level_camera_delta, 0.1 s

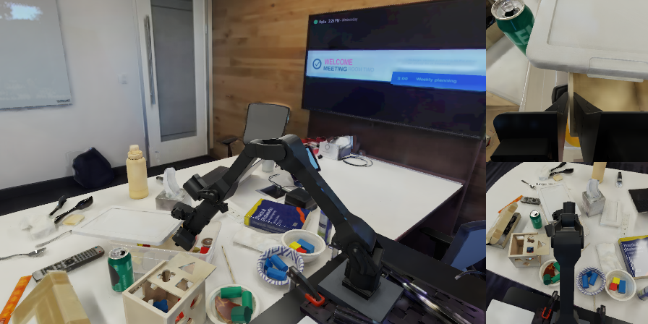R -186 552 760, -61 79 2, 13 8 99, 3. Camera 659, 1 34 94, 100 -3 0

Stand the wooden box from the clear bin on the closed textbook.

R498497500502498493497
